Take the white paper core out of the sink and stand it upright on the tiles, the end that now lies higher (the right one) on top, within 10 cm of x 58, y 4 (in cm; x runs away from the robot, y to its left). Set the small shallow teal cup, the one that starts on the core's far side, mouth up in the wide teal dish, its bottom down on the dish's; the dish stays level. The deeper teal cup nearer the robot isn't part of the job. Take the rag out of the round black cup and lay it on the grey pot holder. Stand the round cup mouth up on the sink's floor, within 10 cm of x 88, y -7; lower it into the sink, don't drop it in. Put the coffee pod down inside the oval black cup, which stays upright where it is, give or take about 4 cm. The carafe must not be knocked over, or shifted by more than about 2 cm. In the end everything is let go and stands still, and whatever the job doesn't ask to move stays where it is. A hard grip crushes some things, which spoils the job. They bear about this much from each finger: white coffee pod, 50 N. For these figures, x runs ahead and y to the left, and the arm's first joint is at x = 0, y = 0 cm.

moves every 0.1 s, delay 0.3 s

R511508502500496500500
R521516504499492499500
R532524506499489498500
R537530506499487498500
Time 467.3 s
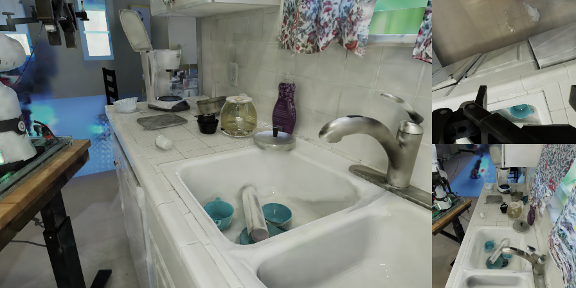C522 R415515415505599490488511599088e300442464

R538532505499486498500
R539532504500485498500
R539531504500485498500
R539530505500485498500
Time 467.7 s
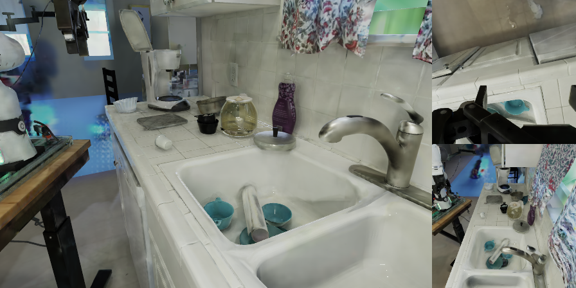C522 R423521418507599489479512597088e305440462

R540529505500485498500
R541529505500485498500
R542528505500485497500
R543527504500485497500
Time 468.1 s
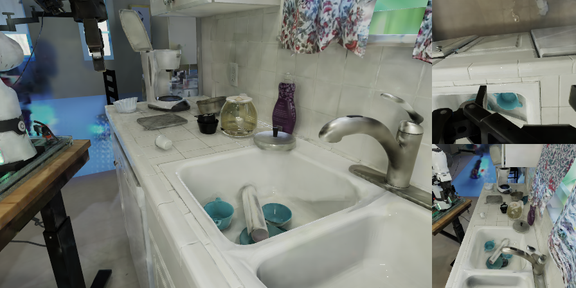C522 R433530420510599489465514593088e315438459

R543527504500485498500
R543527503500485498500
R544528503500486498500
R544528503500486497500
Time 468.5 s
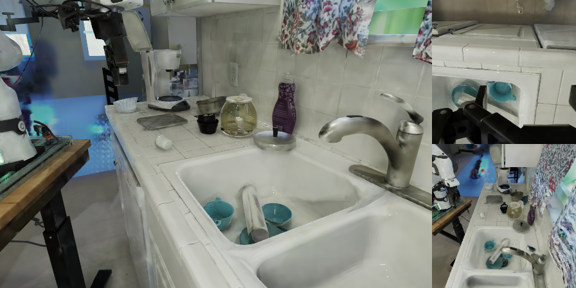C522 R444539422513599490452515587088e326437458

R544529502500486497500
R544529502499485497500
R544528502499485497500
R544528502499485497500
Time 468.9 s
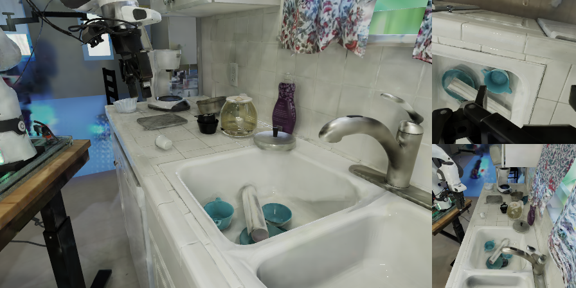C522 R455547425516598492441516579088e338438458

R544528502499485497500
R545529502499485497500
R545529503499486497500
R545529504499486497500
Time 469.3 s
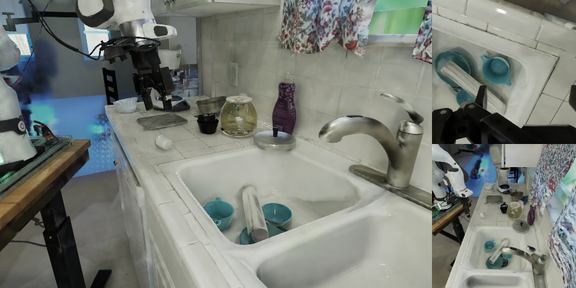C522 R465556427519598494431518570088e351440459

R545529503499485497488
R545530502499485497488
R545530501499486497491
R545530501499486496500
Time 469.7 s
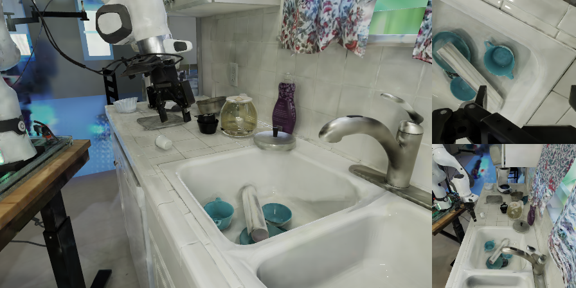C522 R476565429521598496422519560087e364445461

R546530501500486496500
R546530501500486496500
R546530501500486496500
R546530501501485496500
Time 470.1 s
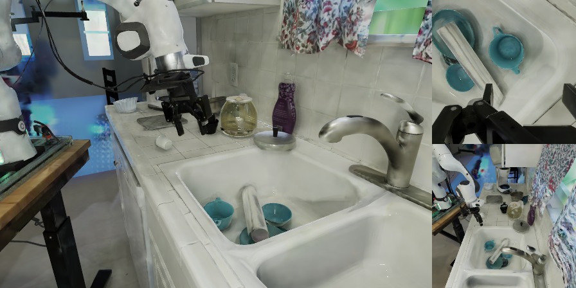C522 R487574431523597498415521548076e375452461

R546530502501485495500
R546530502501486495500
R546530501501486495500
R546530502501486495500
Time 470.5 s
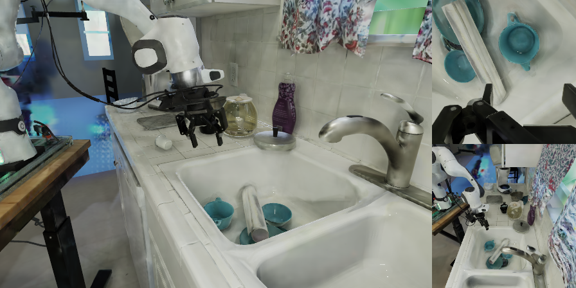C522 R497583432524597501409522535077e385460459

R546531502502486495500
R545531502502486495500
R544532501503486496500
R543532501503486496500
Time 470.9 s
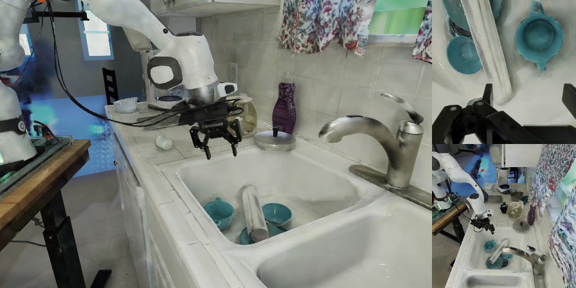C522 R508592434526597505405524522077e393470455

R533523500503490497500
R531521499503491497500
R528518499503491498500
R526517499503491498500
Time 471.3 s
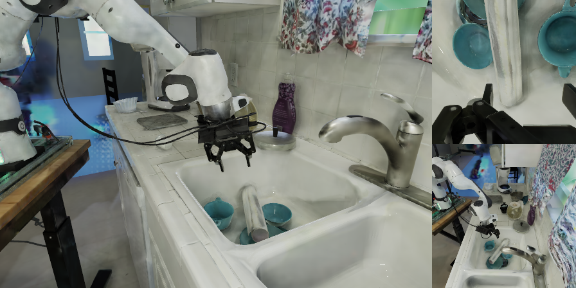C522 R518602435527596509404527510077e400482452

R521512498503493498500
R517512497503494498500
R514511496503495498500
R512509496503495498500
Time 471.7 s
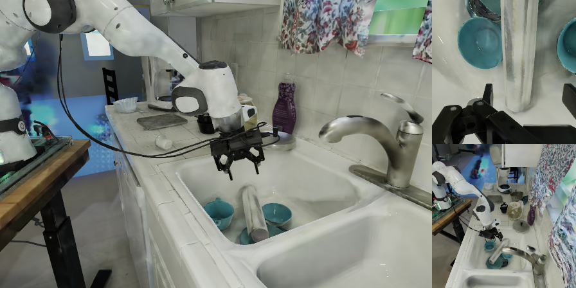C522 R524608435528595513404528504077e404492449

R511508497503495499500
R510507497503495499500
R509506497503496499500
R509507497503496498500
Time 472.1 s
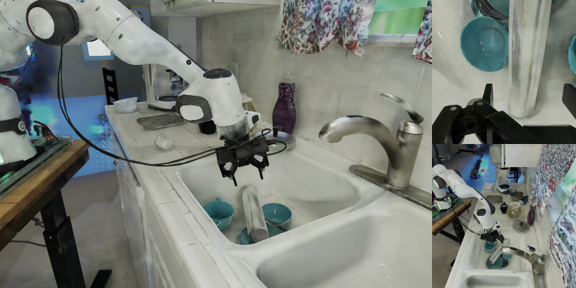C522 R527612435528595516404528501076e406498448

R508506498503496499500
R506503498502497499500
R505500499502497499500
R504498499502498499500
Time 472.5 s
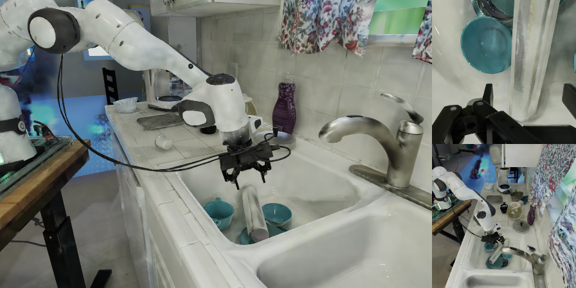C522 R529615434528594518404529499076e406503446

R503497499
R502497499
R501498499
hold
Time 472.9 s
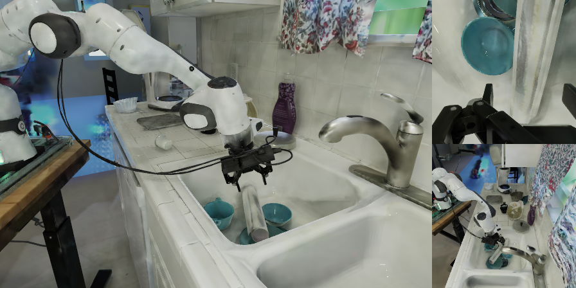C522 R530616434528594519404529498076e407505446

hold
hold
hold
hold
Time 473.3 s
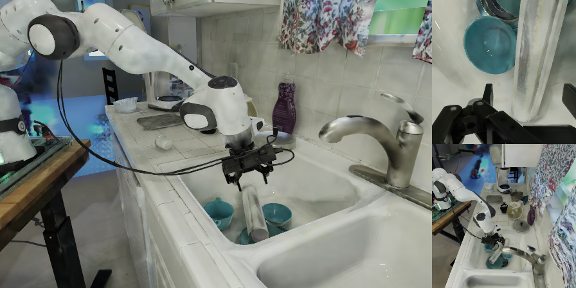C522 R530615434529593521405530497076e406505445

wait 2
R500508491501499499500
R500517482503498498500
R500526475505498498500
R501532471507498497500
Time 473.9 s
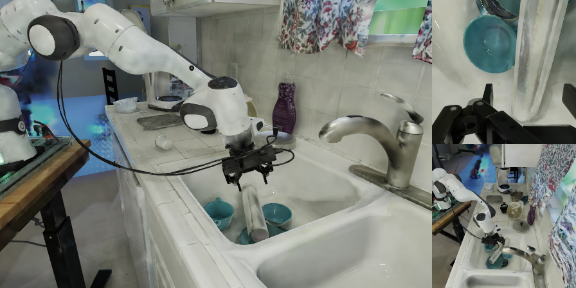C522 R530615434529593521405530497076e406506444

R505535480506499497500
R508536491505499497500
R511531501503500498500
R512525507
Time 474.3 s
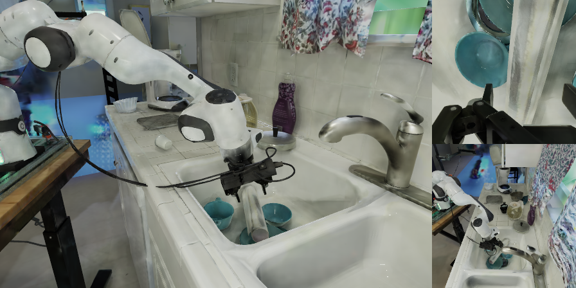C522 R528622427528592525405530496076e406513440

R511518507
R510512506
R508508504
R506505503
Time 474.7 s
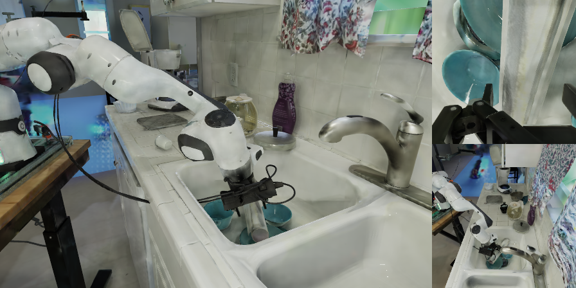C522 R529632425529591529405531496076e405525439

R505503503
R504501503
R503500504
R502500504
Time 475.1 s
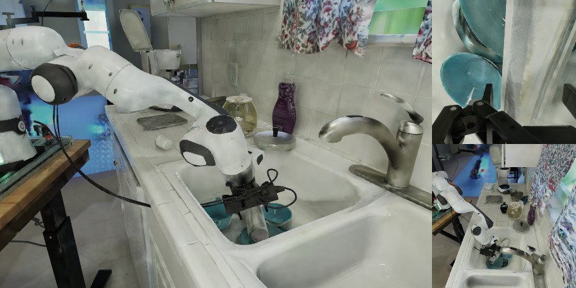C522 R530634426530591529405532496076e405531440

R502500504500500500460
R501501504500500500460
R501501502500501500460
R500501501500501500460
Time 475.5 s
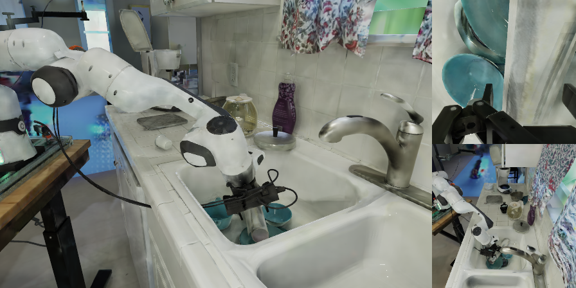C522 R531634426530591529406533496075e405533441

R500500499500501500460
R500500499500501500460
R500500499500501500460
R500500499500501500460
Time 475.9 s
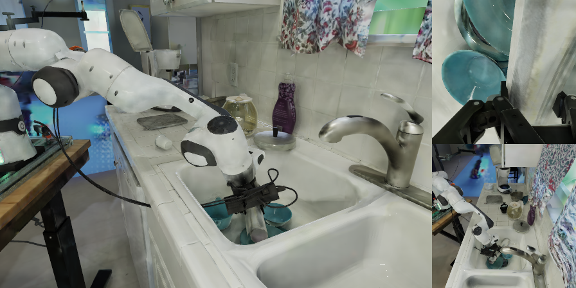C522 R531635427530591529406533496045e405533441

R500500499499501500460
hold
hold
hold
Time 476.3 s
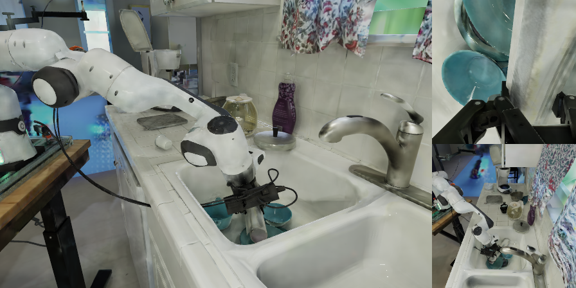C522 R531635427530591529406533496044e405533441

hold
R499491497
R499480494
R498465490
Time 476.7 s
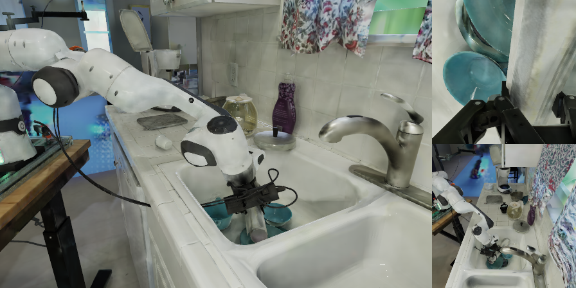C522 R532635426531591529406533497044e405533441

R497452487
R495446485
R492445485502499502490
R489462491502499503490
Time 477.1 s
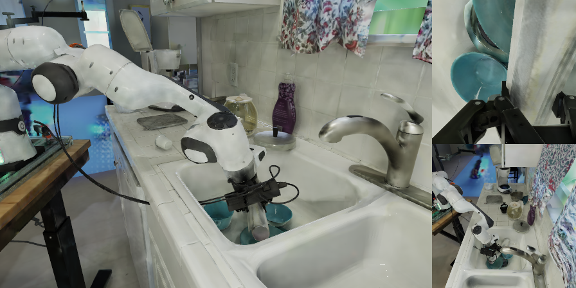C522 R533630425532591527406534497044e405529440

R487478498502498504490
R487491503502498504490
R488498505502498503490
R490499505502498503490
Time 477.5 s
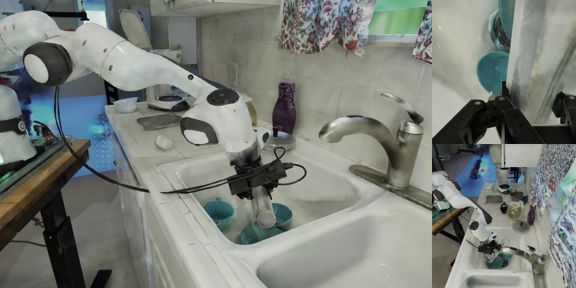C522 R534616419534590526407536497044e405519438

R492497503502498502490
R494494502
R496494501
R498495501
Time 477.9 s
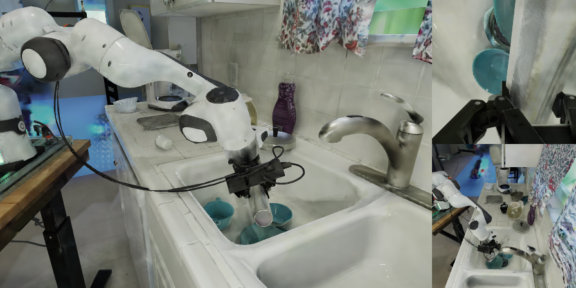C522 R532617420532591527406534497044e405516437

R500498502
R501500503
R501502502
R501502501
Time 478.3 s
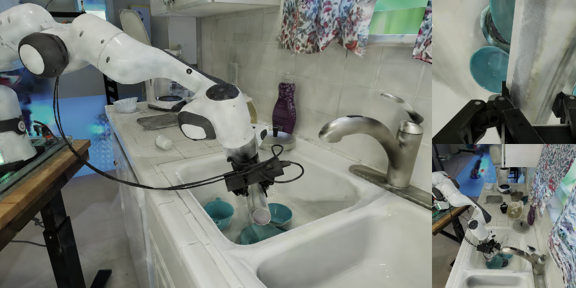C522 R531615420530591528405532497044e405514437

R502501500
R502500499
R502500499
R502501499
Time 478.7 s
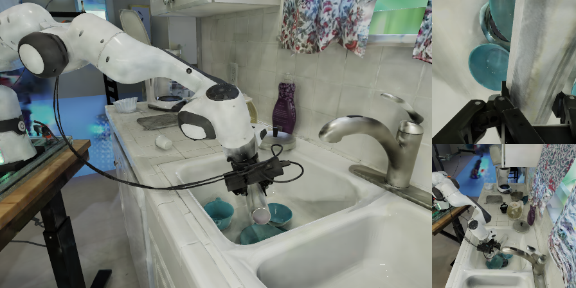C522 R531615420530591529405532496044e405514436

R502501499
R502501500
R502484496499503500490
R501466492498506500490
R498444489495508501490
R493429488493510502490
R484421493489510503490
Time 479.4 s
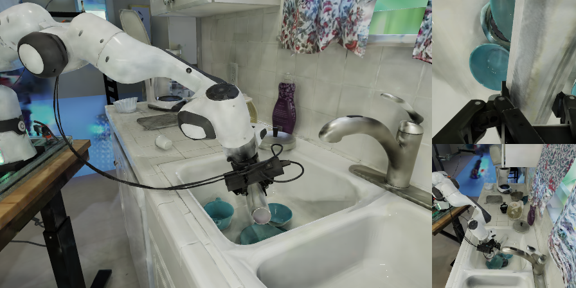C522 R531614420531591528406533496044e404512436

R477420498486510504490
R469425508481508504490
R463430516477506504490
R461443521475504503490
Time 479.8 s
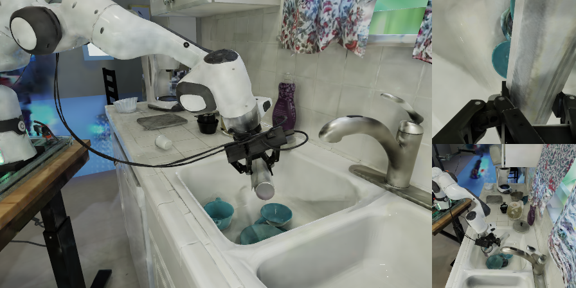C522 R533594417534591522406535501044e402498438

R460453524476502503490
R461464525477500502490
R463470525477499501490
R465474527477497499490
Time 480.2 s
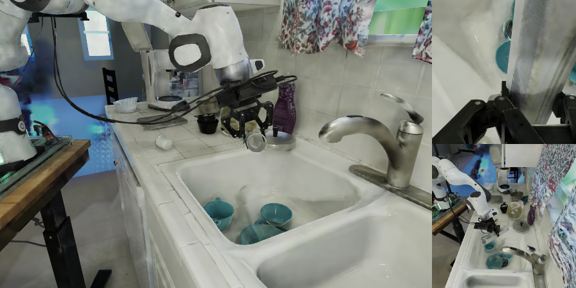C522 R528573423532595503405532496044e397477448

R467476530477496499490
R469478533477495498490
R470479535478494498490
R472480536478494497490
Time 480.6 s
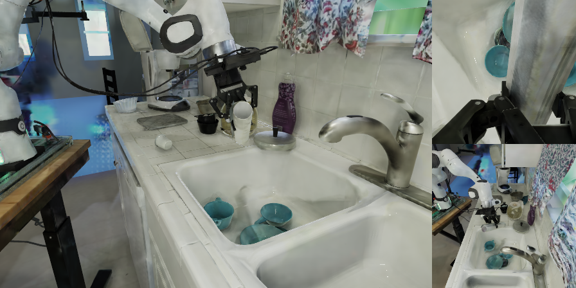C522 R519565432530594482405528484044e390465460

R474480536478494497490
R475480536478493496490
R476479535478493496490
R476478534478494496490
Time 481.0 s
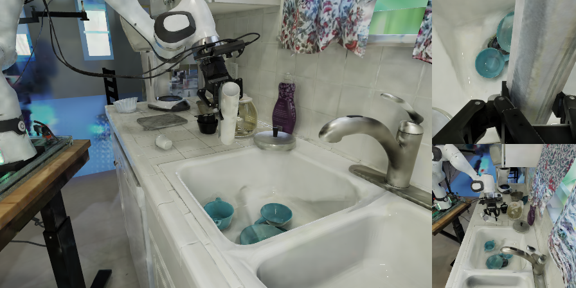C522 R511562444531588464407521470044e383458471

R477477534477494496490
R478476534477494496490
R480476535477494495490
R482477536476495494490
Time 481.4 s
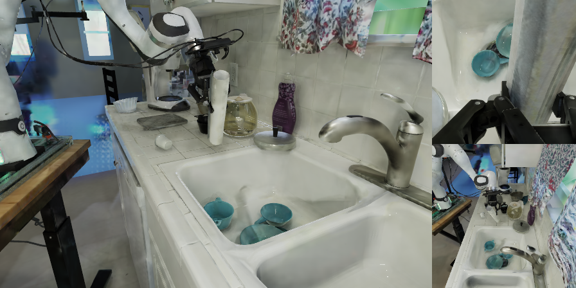C522 R503559456536578449411513457044e376454479

R485477535476495493490
R492480524483496492490
R497486521485497491490
R500490516486498491490
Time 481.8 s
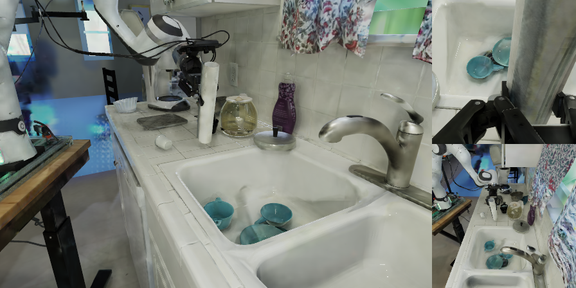C522 R495556468540564435415500448044e371452486

R502493516486498491490
R506494515488499491490
R509498512492499492490
R512499507495499492490
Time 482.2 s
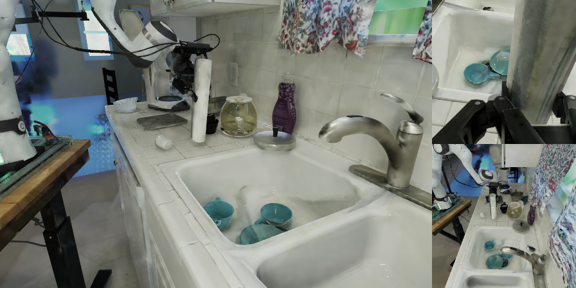C522 R490556476544553428417493444044e369452491

R514499504496500492490
R515497504497500492490
R515497505497500492490
R516497506497500492490
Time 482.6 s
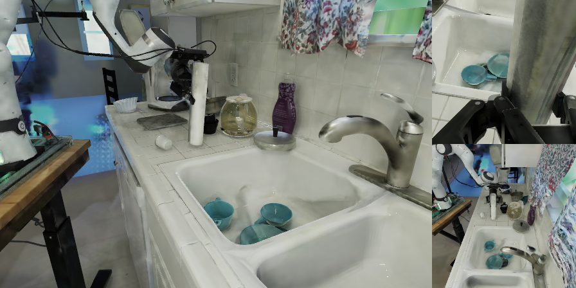C522 R488559478545548425418490444044e370454495

R516499506498499492490
R516499506498499492490
R516499506498500492490
R515499505499500492490
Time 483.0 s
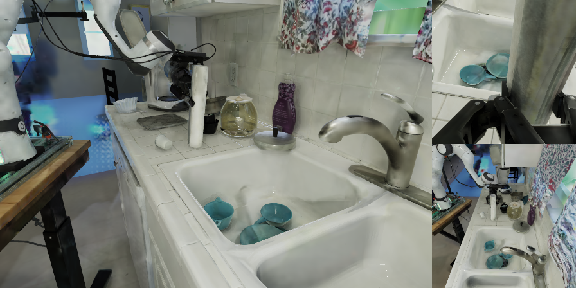C522 R488560478545547424418489444044e370455496

R515499505499500492490
R515499505499500492490
R515499505499500492490
R514499506499500493490
R511500506500500495490
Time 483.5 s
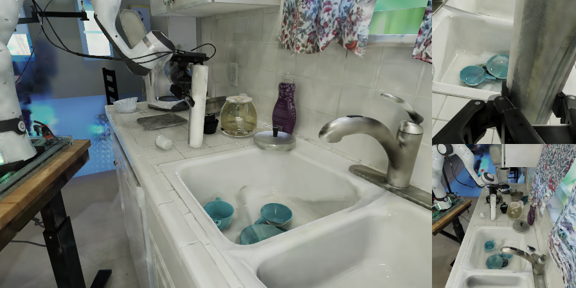C522 R488560478546546424418489444044e371456496

R509500505501500496490
R507500505501499497490
R504500503
R502500502
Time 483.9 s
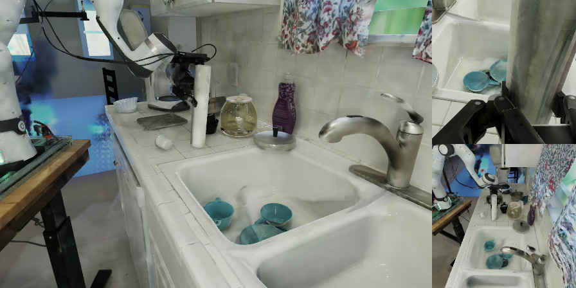C522 R490560478547543423417492445044e372457497

hold
hold
hold
R500500501501500500536
